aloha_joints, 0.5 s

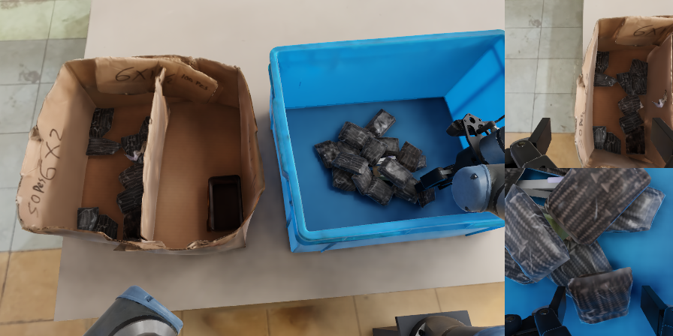R joints -90 -92 -137 -44 107 -10, 359 -405 46, -4 29 -96, 15 -94 -29, 68. L joints -45 -53 -111 -84 71 41, 371 417 425, 48 2 -88, 0 -100 -2, 88. Camera 117 77 836, 38 -7 -92, -8 -100 4
[-0.777, -0.926, -1.940, -1.460, 1.244, 0.715, 1.00, -1.566, -1.603, -2.391, -0.760, 1.865, -0.170, 0.77]

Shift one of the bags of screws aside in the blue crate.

[-0.777, -0.926, -1.940, -1.460, 1.244, 0.715, 1.00, -1.556, -1.629, -2.410, -0.712, 1.866, -0.160, 0.27]
